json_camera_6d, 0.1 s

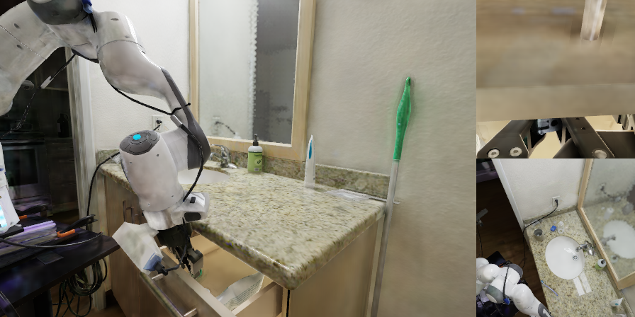R -118 267 569, 15 88 46, -71 -23 67, 43. Camera 240, 2 -99 -16
{"arm": {"position": [-0.118, 0.267, 0.569], "rotation": [-0.693, 0.424, -0.583, -0.705, -0.233, 0.670], "gripper": 0.043}}

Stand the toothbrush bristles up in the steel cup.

{"arm": {"position": [-0.114, 0.266, 0.570], "rotation": [-0.693, 0.426, -0.582, -0.706, -0.235, 0.668], "gripper": 0.043}}
